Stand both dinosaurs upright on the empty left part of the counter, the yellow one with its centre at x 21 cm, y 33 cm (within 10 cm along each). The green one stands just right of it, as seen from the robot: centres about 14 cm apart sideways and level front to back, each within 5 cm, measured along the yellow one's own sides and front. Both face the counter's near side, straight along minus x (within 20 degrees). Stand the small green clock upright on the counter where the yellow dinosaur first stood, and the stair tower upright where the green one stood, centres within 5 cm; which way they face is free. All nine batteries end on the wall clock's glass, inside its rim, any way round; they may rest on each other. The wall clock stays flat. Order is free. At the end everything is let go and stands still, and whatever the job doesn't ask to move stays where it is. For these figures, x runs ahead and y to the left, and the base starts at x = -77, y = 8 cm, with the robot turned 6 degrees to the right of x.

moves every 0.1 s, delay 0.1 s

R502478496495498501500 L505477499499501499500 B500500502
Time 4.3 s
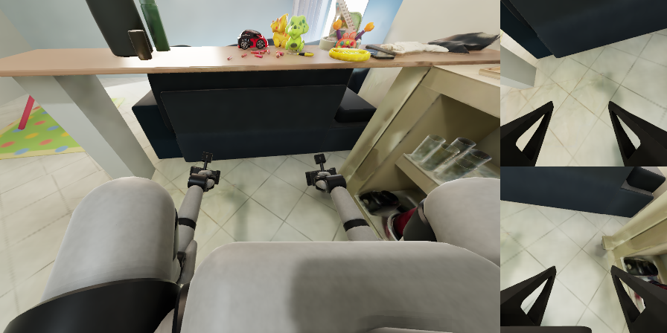C546 R588655385516566573597475501089e577601269 L445654387488566574598522497090e454602269

R502457492490496502500 L510457497497501498500
R503439495490495503500 L514439500498502497500
R505439495490496503500 L514441499497502497500
R505443492489495502500 L513444497497502497500
R504443492489495502500 L512443498498502497500
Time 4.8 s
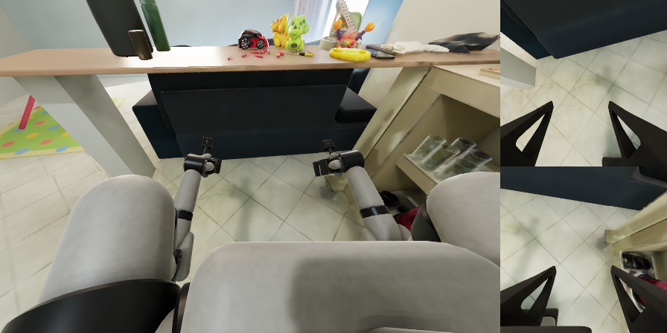C546 R589632380508581559597481512089e587594273 L451629385492571570598518494090e451599272

R506441493489495502500 L513442499498502497500
R505440493490495503500 L514441499497502497500
R505440493490495503500 L515440500497502496500
R508440492489496501500 L516439500498502496500
R513440490487497500500e535409516 L516439500498502496500
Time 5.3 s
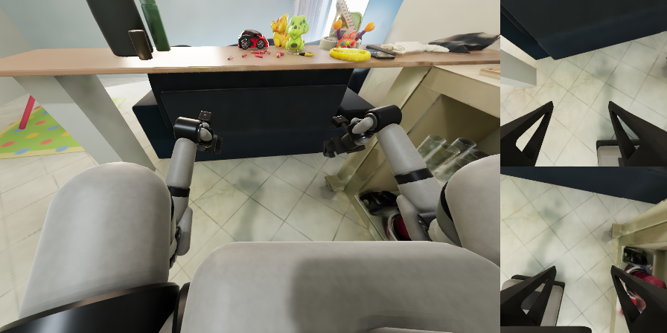C546 R590606376498590543597491523089e601572282 L457600385497574567599512491090e450591282

R512433489486496501500e525398513 L511442501501506497500
R515446498495499499500 L501465499499502500500
R508471504 L499483497496497501500
R500475494494498501500 L505475497498501498500
R497482491493497502500e502447501 L508480496497502498500
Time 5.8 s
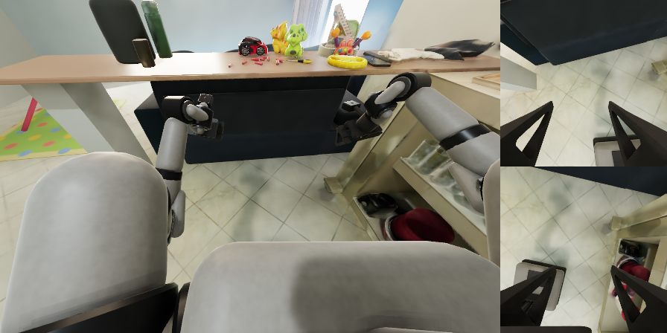C546 R591596372495596528596497528089e608547286 L459591386502574567599509487090e446584288

R502478501e503449499 L504484496496499500500
R505463500496499501500 L506472498499502499500
R502473495494499501500 L508477497498502498500
R502478501 L505486496496499499500
R498471499500492500500e501445497 L507473497498502498500
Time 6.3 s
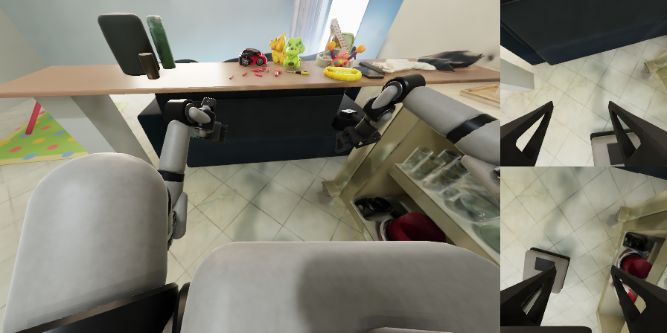C546 R591600370494597524596499529089e605542285 L458596384502575566599509487090e445588286

R497479495498492500500e501446497 L508477497497501498500
R504478500 L503485496496499500500
R508462503502494498500 L505473498498501499500
R501474497499493499500 L508475495496500499500
R502462495499489499500 L508463498500503498500
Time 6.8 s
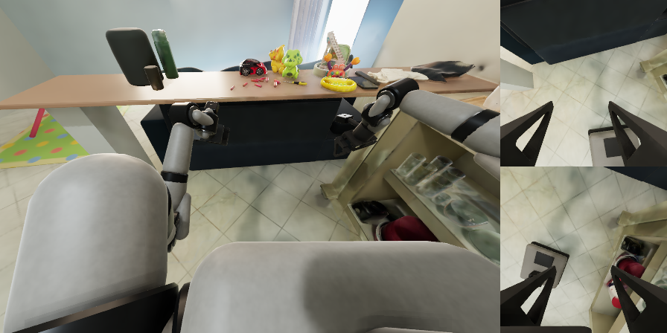C546 R594603367492598518591500542089e610535284 L465596382505577564599506486090e451587284

R500471499500491500500e500456497 L505472497498501499500
R501481499501496499500e500465499 L505483496495498500500
R500471498500492499500 L505472497498501499500
R498477495498492500500 L508477496497502498500
R502483499500496499500 L504484495495498500500
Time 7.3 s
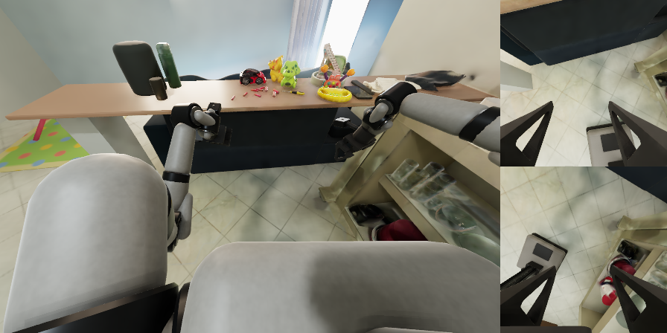C547 R595606364490598515584501554089e611531282 L469598382508578562598503483090e452588285

R500471499501491500500 L505472496499501499500
R500480494499492500500 L508476495498502498500
R501486496499497499500 L504484495496499500500
R499473499500491499500 L506473496498501499500
R498479496499491500500 L508477495497501498500
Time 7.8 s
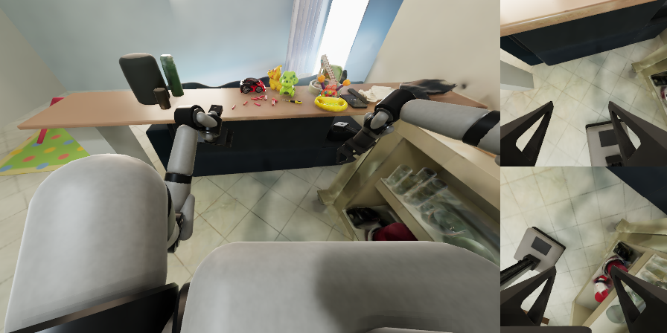C546 R597608365489598515578499562089e613529282 L471600383508579561599502484090e454587286

R498486497500496500500 L504484495496499500500
R500473497500492499500 L506474494498503500500
R498479494498491500500 L509478492496502499500
R501465493499488499500 L507466492499505498500
R499473497500491500500 L506473493497501500500
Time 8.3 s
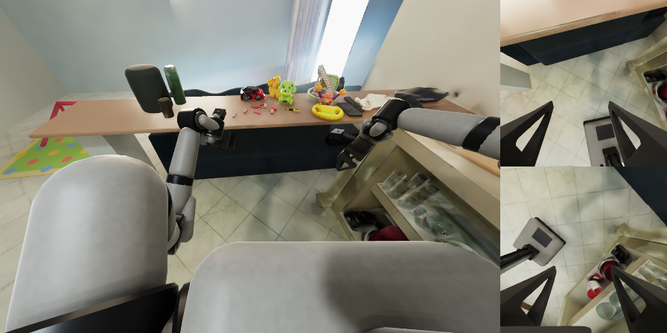C547 R596616364488599512568500573089e613533281 L473606381512580559598500481090e452592285

R501463492499488499500 L509466491499508500500
R500454490498483499500 L512459488501515499500
R503444488502487502500 L510452486503520499500
R505439493507493506500 L508453488504520499500
R504442488508499510500 L510457486504520499500
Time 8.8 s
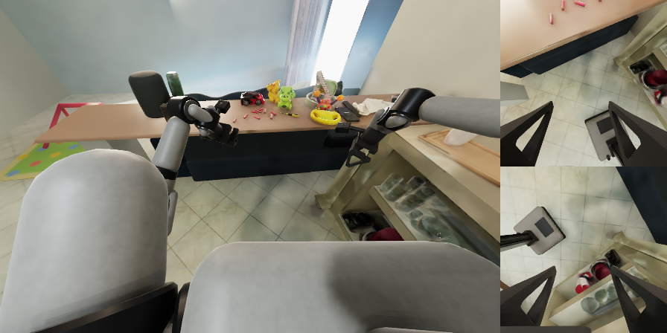C547 R594600365483598511552499585089e612523277 L475593380528578556591498458090e437582289

R504445485508503513500 L512457485504520498500
R504444486509504514500 L512456484505520498500
R506443487510504513500 L511456484504520498500
R505443487510504512500 L512457483504521498500e467437487
R504443486510504513500 L511457484504520499500e473438485
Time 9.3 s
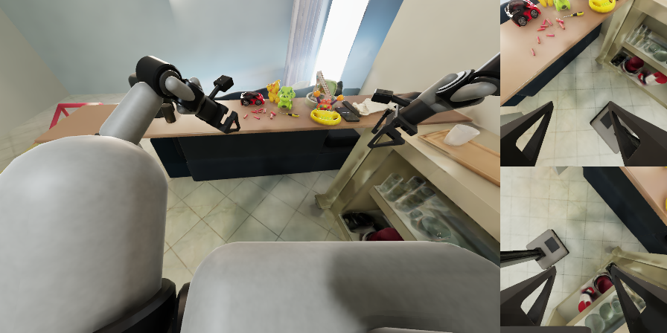C547 R596573358461588527558501582089e615510260 L482572374551572548570498429090e421561286

R502465492506502508500 L504473489503512500500
R501487496 L501490496501504501500
R495501499 L502503497
R495503499 L502503497
R495503499 L501503497
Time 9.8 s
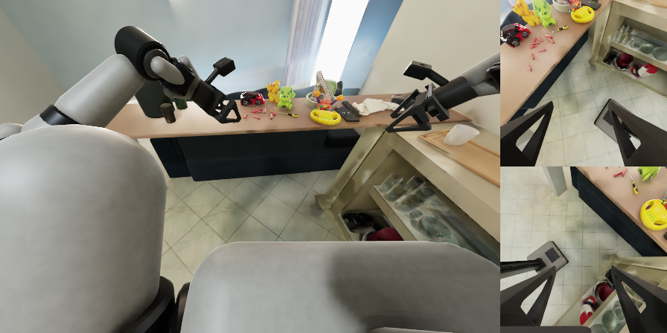C547 R598562356457584534561498580089e614506252 L483564372554571545562502422090e416548283

R495503499 L501503497
R496503499 L501501498
R497502499
hold
hold
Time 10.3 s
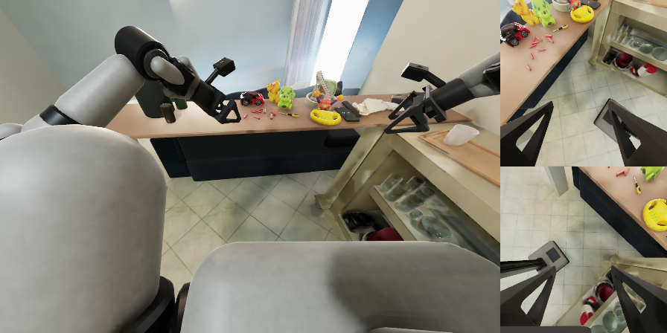C547 R597563356456584533560500580089e614506253 L483564371555571545562501422090e416548284

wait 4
B505499501
B510498501
B515497501
B518496502
B519495502
B519495502
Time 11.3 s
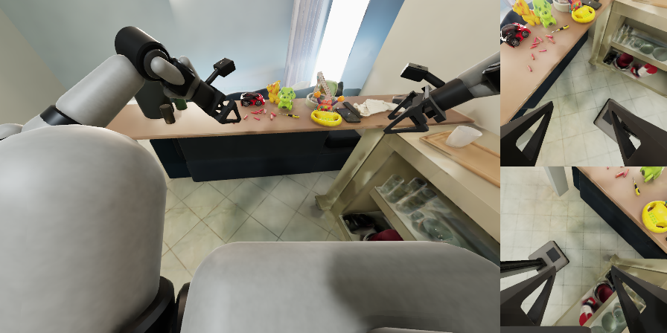C547 R599563350456584533560500580089e615506246 L486565366555571544562501421090e418548279

B519494502
B519494502
B519494502
B519495502
B519495502
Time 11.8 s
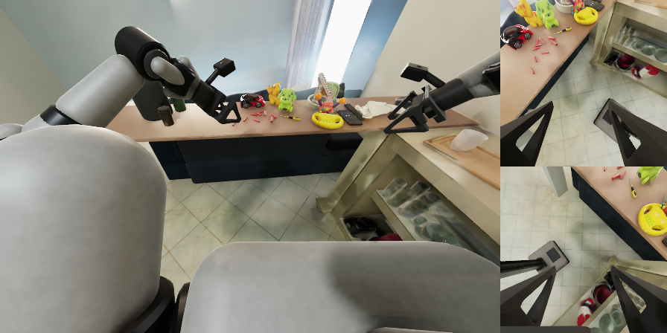C547 R599563351457584533560500580089e615506247 L486565367555571544561501421090e417548280

B519495502
B519495502
B519494502
B519494502
B519494503
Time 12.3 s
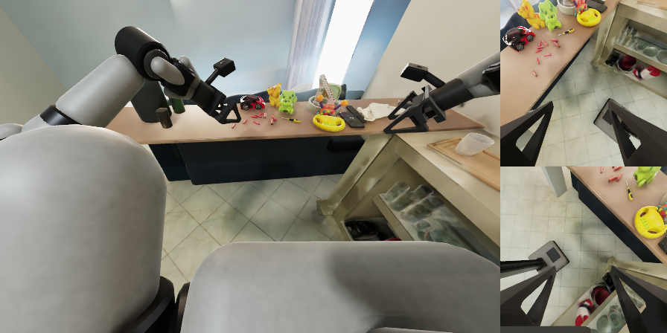C547 R601563351456584533560500580089e617506247 L488564367555571544561501421090e420548280

B519495503
B519495502
B519495502
B519495502
B519495502
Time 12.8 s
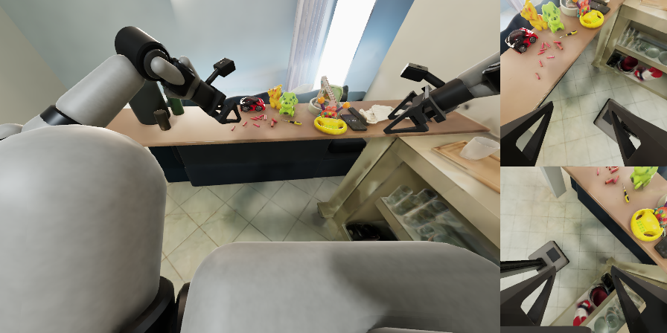C547 R603560347457584534561500579089e618502242 L490561364555571543561501421090e421544277

B519495502
B519494502
B519494502
B519494502
B519495502
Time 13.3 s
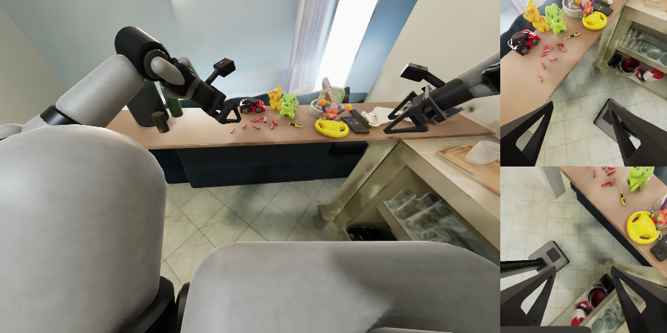C546 R594559351456584533560500580089e610502247 L481561367555571544562501421090e412544279

B519495502
B519495502
B519495502
B519494502
B519494502
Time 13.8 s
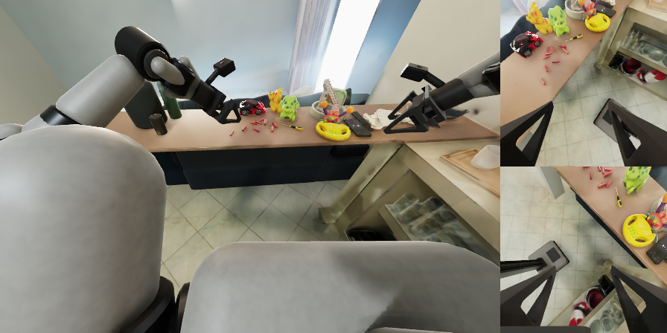C547 R599562352456584533560500580089e616504248 L486563368555571544562501421090e418546280

B519494502
B519495502
B519495502
B519495502
B519495502
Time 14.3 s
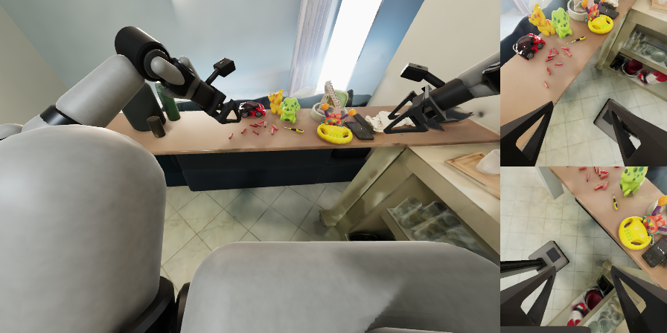C546 R596560353456584533560500580089e613503249 L483562369555571544562501421090e415545282

B519494502
B519494502
B519494502
B519495502
B519495502
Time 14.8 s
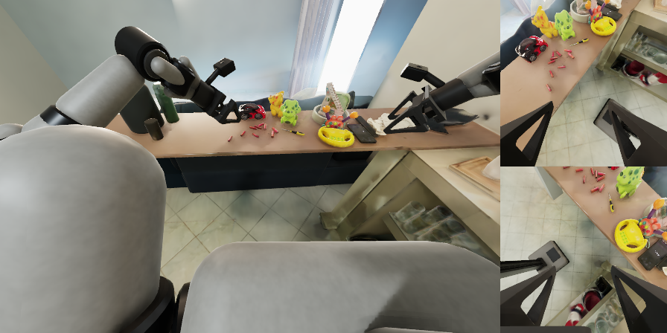C547 R599563351457584533560500580089e615506247 L486564367555571544561501421090e418548280

B519495502
B519495502
B519494502
B519494503
B519494503
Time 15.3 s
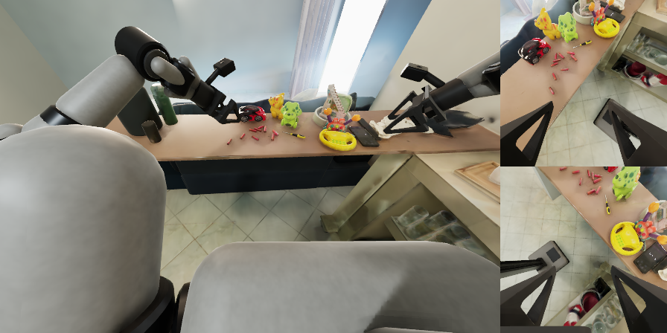C547 R599562351457584534561500579089e614505247 L486564368555571543561501421090e417547281

B519495502
B519495502
B519495502
B519495502
B519494502
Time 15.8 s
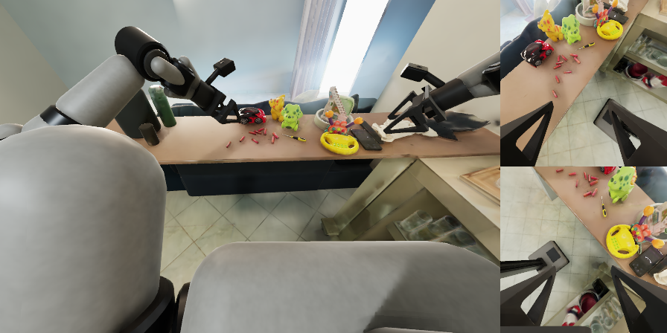C546 R599560354457584534561500579089e614503250 L486562371555571543561501421090e417545284

B519494502
B519494502
B519495502
B519495502
B519495502
